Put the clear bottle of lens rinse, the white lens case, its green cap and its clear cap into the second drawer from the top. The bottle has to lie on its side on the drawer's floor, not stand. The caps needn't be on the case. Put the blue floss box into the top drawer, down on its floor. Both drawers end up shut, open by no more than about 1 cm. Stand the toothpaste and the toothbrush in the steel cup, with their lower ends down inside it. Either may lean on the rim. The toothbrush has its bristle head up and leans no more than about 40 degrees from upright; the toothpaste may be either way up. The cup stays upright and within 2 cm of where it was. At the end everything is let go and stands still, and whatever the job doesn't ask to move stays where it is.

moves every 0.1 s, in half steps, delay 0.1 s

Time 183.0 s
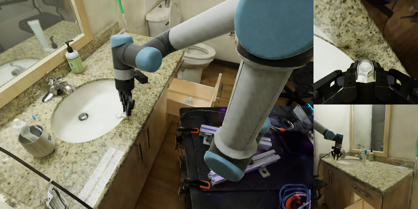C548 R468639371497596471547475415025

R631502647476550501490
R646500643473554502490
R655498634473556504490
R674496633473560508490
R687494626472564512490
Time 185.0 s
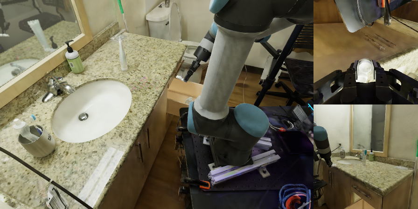C548 R535636420449578462479446418025

R499502496
hold
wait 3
R503504508
R508518527504496499490
R516540561511490495490
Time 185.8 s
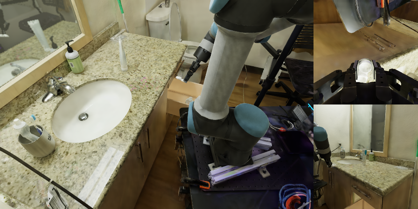C548 R535636420449577462479446419025

R525570598517484494490
R534604638525476491490
R539640673532470488490
R542678697536464485490
R533648660530472488490
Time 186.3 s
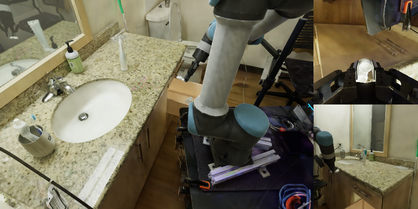C548 R539647435455582465485454412025

R529674670532468486490
R525702673534466485490
R519666638528472488490
R516700646532468486490
R512726645534466485490
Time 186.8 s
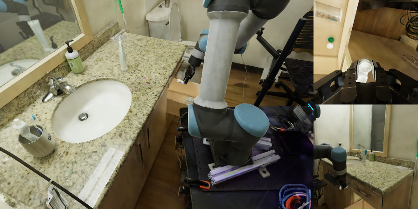C548 R543674460466590473497470405025

R509686614528472488490
R505712614530470486490
R500726603530468484490
R497744594532468484490
R496694570526474487490
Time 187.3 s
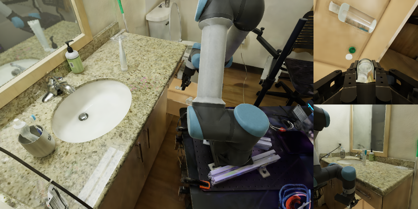C548 R544704478477596483511485402025

R494690556524476487490
R492672541522478489490
R492654531520480489490
R493624521517484492490
R496584514511490493490
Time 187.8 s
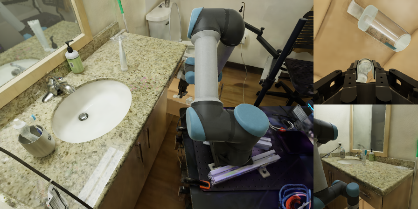C548 R544730486484598492522496403025

R497552508506494497490
R499528506
R499516504
R499508504
R500506502
